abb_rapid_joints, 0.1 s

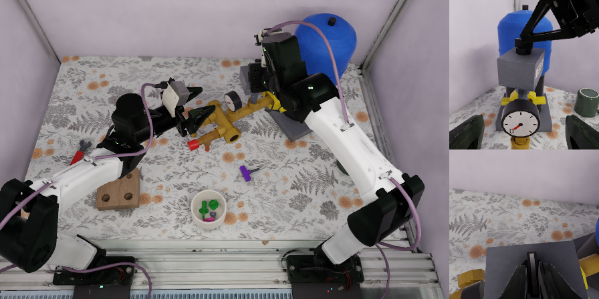R joints 31 90 97 -41 16 11, 416 -117 345, 82 15 -55, 19 -98 1, 10. L joints -29 81 48 34 30 -1, 342 22 308, 52 -85 1, -85 -52 1, 60. Camera -161 4 956, 49 -4 -87, -1 -100 4
T_ROB_R: MoveAbsJ [31.2,90.4,97.1,-41.1,16.4,10.6], vmax, fine, tool0;
T_ROB_R: g_MoveTo 9.6;
T_ROB_L: MoveAbsJ [-28.6,81.3,47.9,34.4,30.3,-0.6], vmax, fine, tool0;
T_ROB_L: g_MoveTo 59.5;

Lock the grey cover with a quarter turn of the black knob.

T_ROB_R: MoveAbsJ [30.8,90.6,97.2,-41.1,16.3,9.8], vmax, fine, tool0;
T_ROB_R: g_MoveTo 39.8;
T_ROB_L: g_MoveTo 60.3;
